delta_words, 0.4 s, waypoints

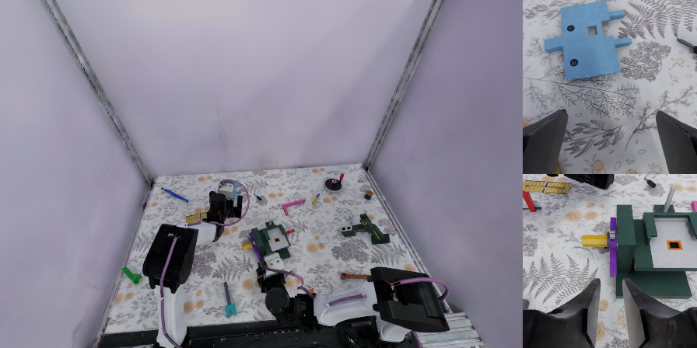R -9 752 314, -36 13 93, 93 -1 36, 24. L -159 827 615, 13 40 91, 98 6 -16, 87. Camera 879, -1 72 70, 100 2 0

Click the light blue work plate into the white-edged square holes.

R right 0 tipaway 0 L left 15 up 1 away 50 tipaway 8 ccw 9 tipright 5 open 1
